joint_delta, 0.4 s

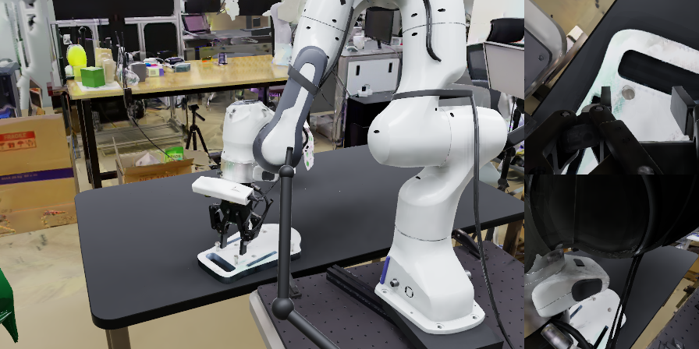R joints -11 21 53 -153 -25 165 111, 239 338 67, -12 13 -98, 73 69 0, 46. Camera -706 570 676, 87 -28 -40, -31 -95 0

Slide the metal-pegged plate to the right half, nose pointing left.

R489493510487504507496500
